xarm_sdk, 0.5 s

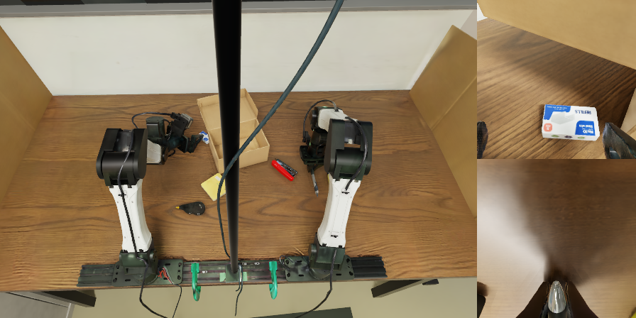R 353 -290 14, -18 1 -98, 1 -100 -1, 10. L 501 148 57, 69 -60 -40, -65 -76 1, 77. Camera -190 -2 907, 55 -2 -83, -2 -100 1
right.set_servo_cartesian([353.1, -289.8, 14.0, -179.3, 10.2, 0.5])
right.set_gripper_position(97)
left.set_servo_cartesian([501.1, 148.0, 56.9, 178.4, -66.2, -39.2])
left.set_gripper_position(725)

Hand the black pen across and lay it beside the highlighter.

right.set_servo_cartesian([349.2, -290.9, 10.7, -179.3, 10.8, 0.2])
right.set_gripper_position(47)
left.set_servo_cartesian([500.1, 138.5, 57.2, 177.6, -67.2, -39.9])
left.set_gripper_position(728)
